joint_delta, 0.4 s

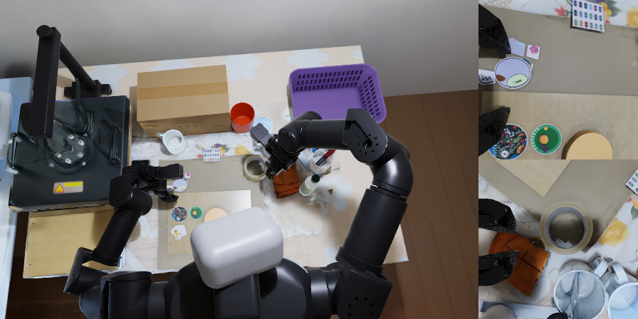R joints -116 -26 143 -102 -138 39 -22, 382 -163 105, 0 0 -100, 59 -81 0, 24. L joints -8 39 -21 -109 -33 30 -84, 375 211 37, 0 -35 -94, -100 0 0, 74. Camera 77 -13 1296, 29 -2 -96, -9 -100 -1

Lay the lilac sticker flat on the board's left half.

R500500500500500500500499 L469479477560494476515483
